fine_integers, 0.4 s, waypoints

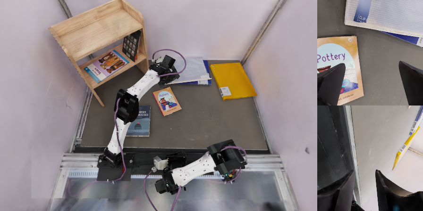R 31 -59 67, 78 -2 -62, 62 1 78, 31. L 479 -8 122, 57 -18 -80, 32 -85 41, 83. Camera -153 45 938, 48 2 -88, 1 -100 -2
3057,-5895,6721,16741,16813,7892,3149,47899,-802,12194,26395,6268,7694,8329

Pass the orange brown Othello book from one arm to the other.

3072,-5887,6735,16732,16810,7907,3246,48396,4711,6131,30739,6185,9359,8450
